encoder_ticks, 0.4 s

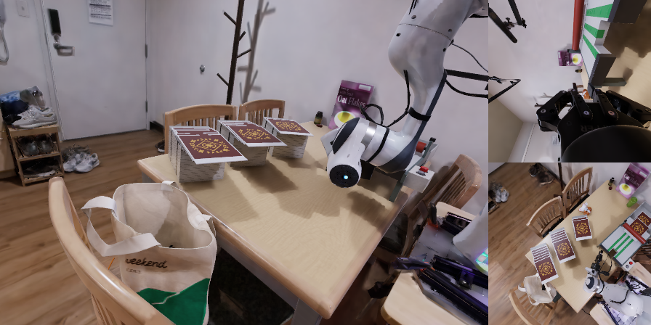R joints 13 28 8 -141 -94 89 79, 469 -108 166, 40 -92 -2, -3 1 -100, 31. Camera 152 821 439, 58 -70 -42, -71 -68 15
2195,2366,2134,439,978,3059,2948,31

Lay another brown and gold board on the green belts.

2189,2384,2079,435,709,3115,2985,31
